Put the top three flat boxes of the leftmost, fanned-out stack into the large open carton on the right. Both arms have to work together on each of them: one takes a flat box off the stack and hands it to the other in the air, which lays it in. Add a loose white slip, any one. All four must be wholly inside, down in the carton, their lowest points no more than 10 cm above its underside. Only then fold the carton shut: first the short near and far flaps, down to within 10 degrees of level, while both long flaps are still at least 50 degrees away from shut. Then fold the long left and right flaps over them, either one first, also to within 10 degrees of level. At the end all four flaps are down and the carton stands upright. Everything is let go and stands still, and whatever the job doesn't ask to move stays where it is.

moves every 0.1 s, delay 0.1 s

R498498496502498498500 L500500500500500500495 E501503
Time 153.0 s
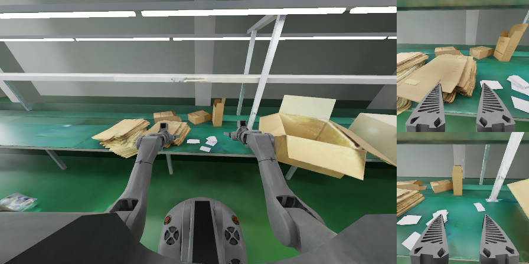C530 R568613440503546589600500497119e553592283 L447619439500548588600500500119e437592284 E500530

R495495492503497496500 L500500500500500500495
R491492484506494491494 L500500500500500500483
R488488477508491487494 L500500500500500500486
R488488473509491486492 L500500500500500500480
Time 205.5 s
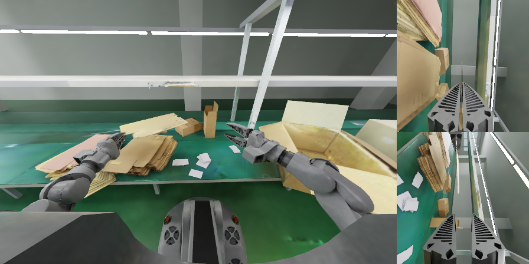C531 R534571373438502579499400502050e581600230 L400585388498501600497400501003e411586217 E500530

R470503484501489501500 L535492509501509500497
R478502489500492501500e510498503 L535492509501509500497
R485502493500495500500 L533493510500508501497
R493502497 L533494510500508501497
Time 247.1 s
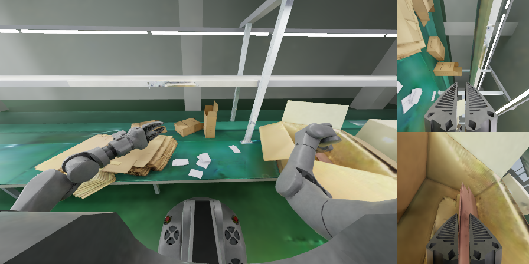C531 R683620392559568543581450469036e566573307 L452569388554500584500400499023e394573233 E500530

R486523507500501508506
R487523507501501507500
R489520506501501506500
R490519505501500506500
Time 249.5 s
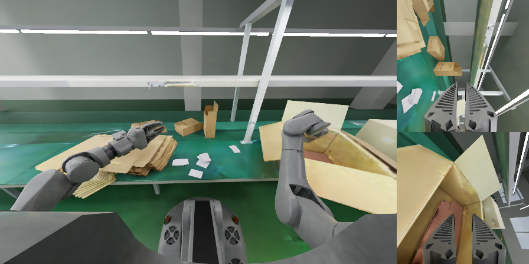C531 R666585389573549547558419494054e560586293 L452569388554500584500400499023e394573233 E500530

R483479506491489486505
R483478505491490485505
R486478503491491484500
R487479502491490485500e498508485
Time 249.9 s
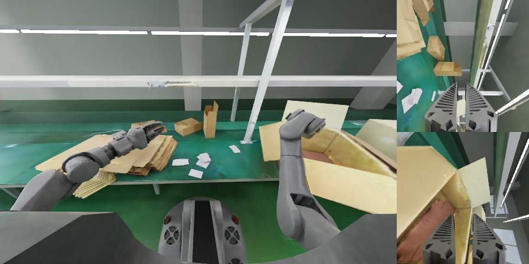C531 R660575391576539552539409511058e560589287 L452569388554500584500400499023e394573233 E500530

R491486501493493490500e492504491
R491493503496495494500
R495497502498497497500
R497499501
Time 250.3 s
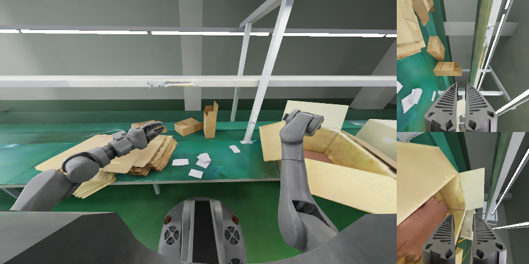C531 R658571391576534555529406519058e559591285 L452569388554500584500400499023e394573233 E500530

R497501502e495500499
R497502502e495500499
R497501502
R498500501
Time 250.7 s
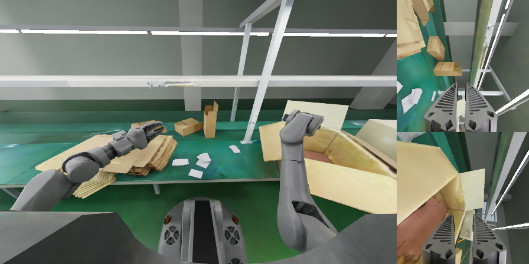C531 R658571392576535555529406519058e559591284 L452569388554500584500400499023e394573233 E500530

hold
hold
hold
hold
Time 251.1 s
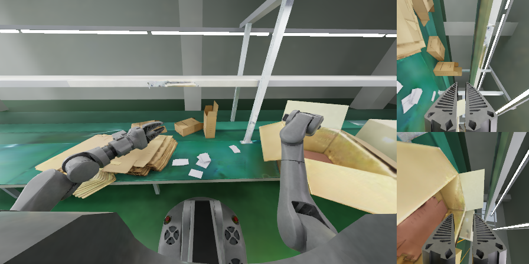C531 R657571392576534556528406520058e559591284 L452569388554500584500400499023e394573233 E500530

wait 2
R499500502e500500500
R495501507500498501500e501500500
R489503514501495502500e503501499
R482505521502493503500e505501499
R476506525502491503500e506501498
R472510528501490505500e508501498
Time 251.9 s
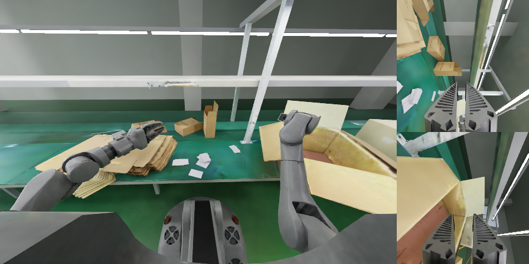C531 R650573400568536564530407520058e560591284 L452569388554500584500400499023e394573233 E500530

R466512530501488506500e510501498
R460514532501487507500e511501498
R454516532501486507500e511502497
R449519531500485508500e512502496
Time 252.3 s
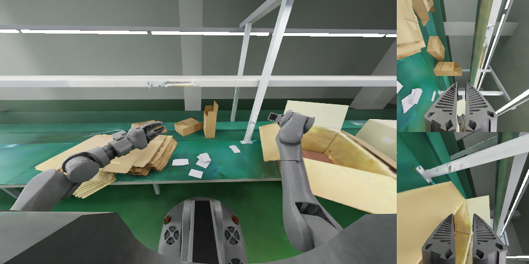C531 R631578414550540576534409526058e564592283 L452569388554500584500400499023e394573233 E500530

R444522528499484509500e514501496
R439524524499483510500e515501496
R435527519498483511500e515501495
R432531513496483511500e515501496
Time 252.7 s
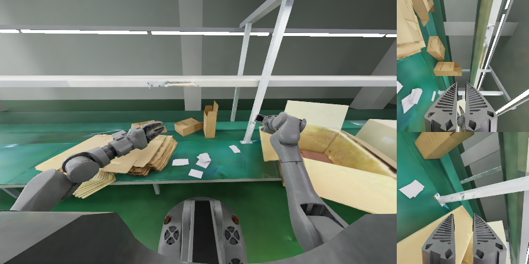C531 R603588425522547586539415536058e569592281 L452569388554500584500400499023e394573233 E500530

R431533507494483512500e516500496
R430534500493483513500e517500496
R431534493493484513500e517500495
R432536486492485513500e517500494
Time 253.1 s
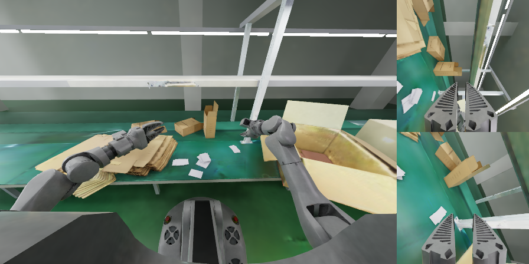C531 R571601426489555583542427554058e575592279 L452569388554500584500400499023e394573233 E500530

R435538478490486513500e517499494
R440537472489486512500e517498495
R444535468488487512500e517498495
R447532463487488512500e516497495
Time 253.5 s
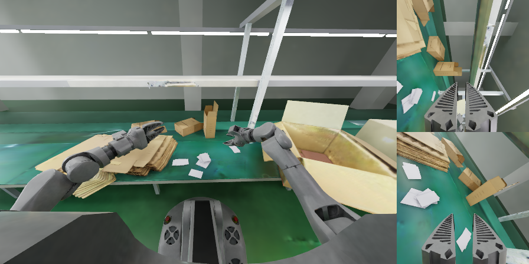C531 R541615415460561568541445573058e581592276 L452569388554500584500400499023e394573233 E500530

R452530460487490512500e516497495
R459528459486492512500e516497494
R465526458486492511500e515497495
R470522459487493510500e513497495
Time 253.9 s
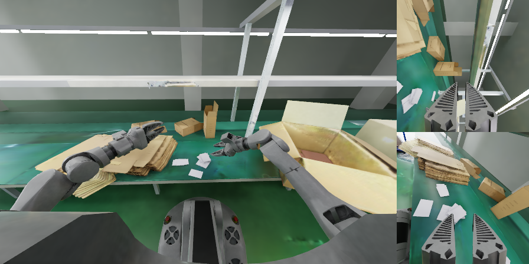C531 R521625397439563549537468587058e587591274 L452569388554500584500400499023e394573233 E500530

R473519461487494509500e512497495
R477516463488495508500e512497496
R483513467489497507500e511497496
R487511471489498506500e510497496
